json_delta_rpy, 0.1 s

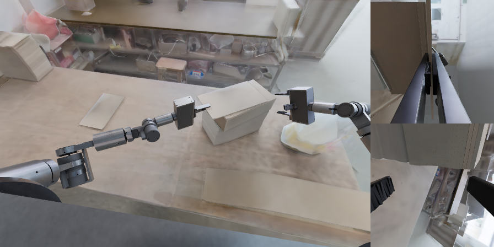R 792 -384 240, 66 47 -59, 48 34 81, 96. L 676 -10 277, 51 -86 0, 0 0 100, 2. Base. Head 8 52. Camera 61 9 900, 62 9 -78, 14 -99 0

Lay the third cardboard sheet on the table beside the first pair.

{"left": {"position": {"x": -1.2, "y": 1.9, "z": 2.5}, "grip": 0.00}}
